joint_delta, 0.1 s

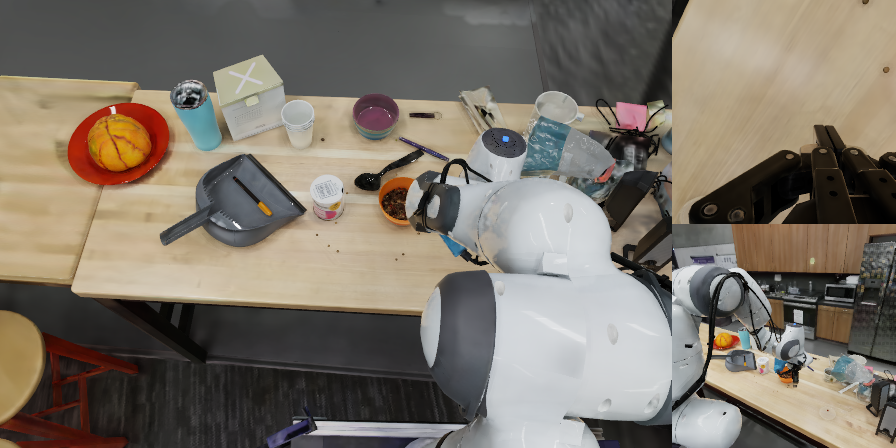R joints 14 5 -24 -143 4 147 49, 464 -81 81, -1 1 -100, 89 46 -1, 4. Camera 24 171 1027, 45 1 -90, -1 -100 -1

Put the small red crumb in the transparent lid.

R433488455501493497299496
